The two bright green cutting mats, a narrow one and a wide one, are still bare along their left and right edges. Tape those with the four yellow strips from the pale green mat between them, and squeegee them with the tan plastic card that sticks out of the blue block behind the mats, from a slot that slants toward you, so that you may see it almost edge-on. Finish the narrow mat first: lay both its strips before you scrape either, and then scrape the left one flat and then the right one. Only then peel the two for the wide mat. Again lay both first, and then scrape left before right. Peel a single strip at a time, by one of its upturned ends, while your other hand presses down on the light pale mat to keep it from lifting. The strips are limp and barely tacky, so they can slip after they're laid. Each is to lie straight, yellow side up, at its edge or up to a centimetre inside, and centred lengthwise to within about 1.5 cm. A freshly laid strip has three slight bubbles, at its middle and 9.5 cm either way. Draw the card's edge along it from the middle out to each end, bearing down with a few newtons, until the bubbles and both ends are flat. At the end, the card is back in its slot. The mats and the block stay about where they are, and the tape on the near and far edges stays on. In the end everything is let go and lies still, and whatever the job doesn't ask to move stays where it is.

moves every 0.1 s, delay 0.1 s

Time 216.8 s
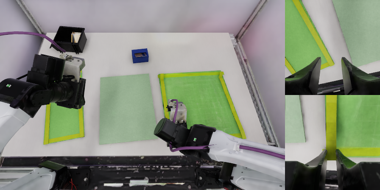C563 R531669289496587549600501506016 L443637317512586550597501474035

R501502500
hold
hold
hold
hold
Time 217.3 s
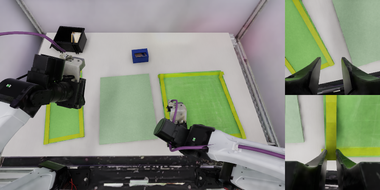C563 R531669289497588548600500506016 L443637317512586550597501474035

hold
R500500500501500500521
R500500500501500500521
R500500500501500500518
hold
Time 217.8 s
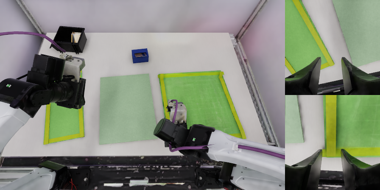C563 R531669289497587549600500506035 L443637317512586550597501474035

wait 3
R498488500
R499476500
R497458504500499500500
R493441509501498501500
R488447522503491496500
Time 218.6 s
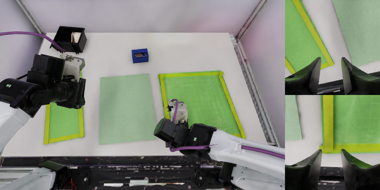C563 R531664289499588548600498506035 L443637317512586550597501474035

R490464531503485489500
R498484526502486487500
R497492531502484484505
R492490536503481485505
R489486534504484490500
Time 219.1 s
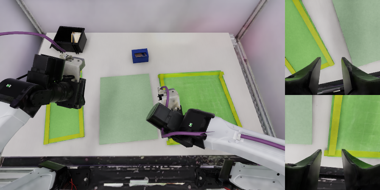C563 R527655297501587550598489518038 L443637317512586550597501474035

R486485540505482489500
R485485542506480489500
R485484538505483491500
R484485543506482491506
R484484545506481489506
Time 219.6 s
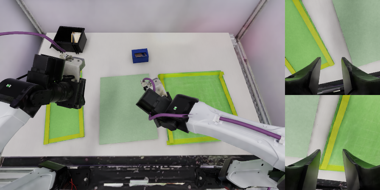C563 R524654308503585552589474536041 L443637317512585550597501474035

R485484539506484491500
R483484544507482490500
R484484545507480489500
R486484540506484492500
R484484545506483491505
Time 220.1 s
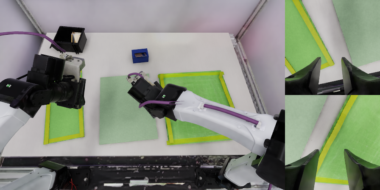C563 R519652320504583556576461552045 L443637317512586550597501474035

R483484546506481489505
R485484541506484492500
R484484544507482490500
R485484546507481489500
R485483541506484492500
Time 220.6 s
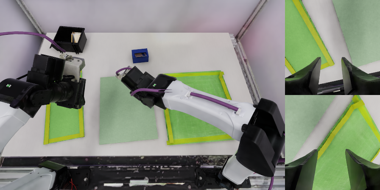C563 R515651332504580559559450563050 L443637317512586550597501474035

R484483546507483491506
R485483547507481489506
R485483542506484492500
R484483545507483491500
R484483547506481489500
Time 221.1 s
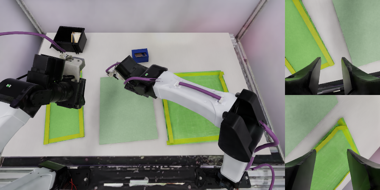C563 R510649345503577563538441571056 L443637317512586550597501474035

R485483541506484492500
R484483545506482491505
R485484546506481489505
R485484540506483492500
R484486544506482491500
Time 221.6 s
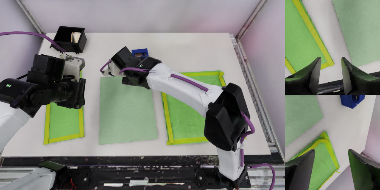C563 R505646358501574567515434573060 L443637317512586550597501474035

R486489542505481491500
R484487541505483493500
R488494537504487496500
R491499531503491499500
R491501528502493502500
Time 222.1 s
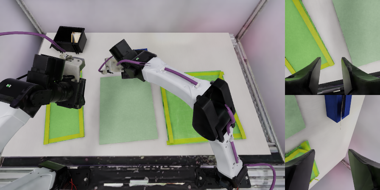C563 R502647369500572569495431572060 L443637317512586550597501474035

R491501526502495504500
R491499525502496505500
R491496522503496505500
R492495521503497505500
R492495520503497505500
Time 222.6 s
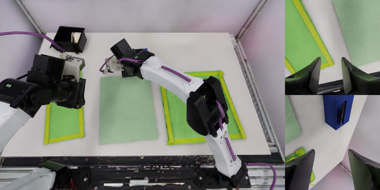C563 R502651373500573569492431572060 L443637317512586550597501474035

R492495521503497505500
R493495520503497505500
R494493518502497505500
R495491515502497505500
R494489514503497506500
